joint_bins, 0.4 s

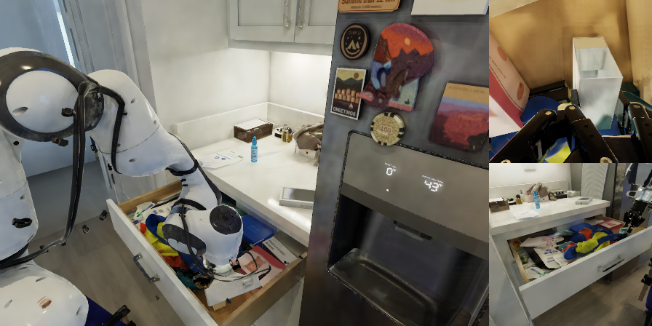R joints 5 6 -23 -155 62 156 -130, 382 -105 -106, 21 28 -94, -79 61 0, 38. Camera -82 -460 581, 79 43 -45, 48 -88 0

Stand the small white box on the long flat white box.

130 128 127 128 128 128 128 111
